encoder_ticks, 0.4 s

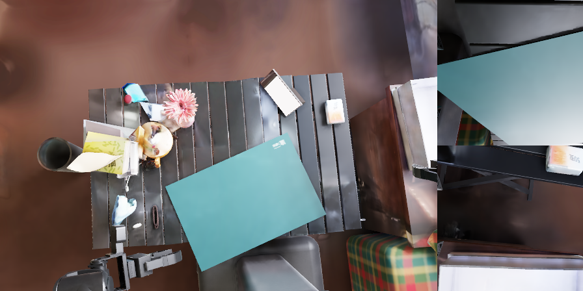R joints 37 -74 -21 -112 -89 59 -13, 304 -442 204, 24 11 -96, 11 -99 -8, 48. L joints 35 43 5 -91 45 51 -53, 112 284 65, 9 -80 -59, -1 -59 81, 54. Camera 274 139 1257, 13 -2 -99, -9 -100 0
2466,1210,1813,778,1036,2719,1906,48,2444,2533,2100,1016,2556,2627,1443,54

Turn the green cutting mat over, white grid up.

2467,1210,1812,777,1037,2719,1906,48,2340,2530,2001,1166,2514,2577,1322,55
